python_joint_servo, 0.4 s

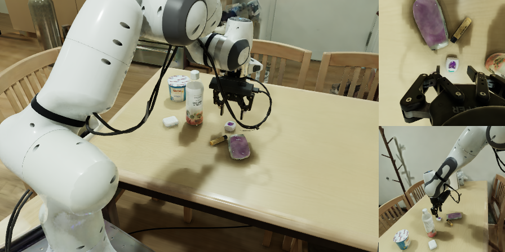R joints -3 41 5 -94 -4 135 -10, 686 5 64, -1 0 -100, -23 97 0, 68. Camera -225 -425 732, 67 45 -58, 56 -83 0
arm.servo_j([-0.061, 0.709, 0.080, -1.646, -0.070, 2.348, -0.168])
arm.gripper.move(0.068)

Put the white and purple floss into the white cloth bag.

arm.servo_j([-0.057, 0.729, 0.078, -1.633, -0.069, 2.357, -0.159])
